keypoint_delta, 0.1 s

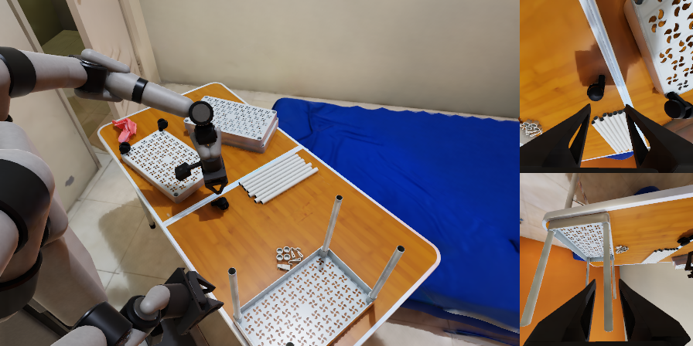R -93 662 276, 60 72 35, -50 -1 86, 36. L -133 775 680, 4 100 4, -25 -2 97, 53. Camera 860, 0 73 69, 100 0 0

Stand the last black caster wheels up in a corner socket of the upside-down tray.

R500500500503500496498500504 L503505496500503497493498486
